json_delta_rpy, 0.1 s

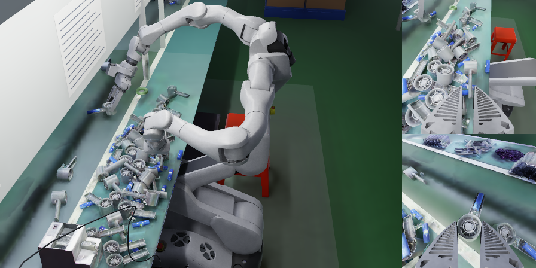R 469 -202 99, 42 36 -83, 55 -83 -8, 56. L 142 170 106, 10 -56 -82, -99 -15 -1, 27. Base. Camera -227 1626 1234, 11 -82 -56, -99 -13 0

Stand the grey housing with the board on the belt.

{"right": {"position": {"x": 2.4, "y": -0.4, "z": -3.2}, "rotation": {"roll": -0.1, "pitch": 0.1, "yaw": -1.0}, "grip": 0.37}, "left": {"position": {"x": -2.5, "y": -0.6, "z": -2.3}, "rotation": {"roll": -0.1, "pitch": 0.4, "yaw": 0.0}, "grip": 0.23}}
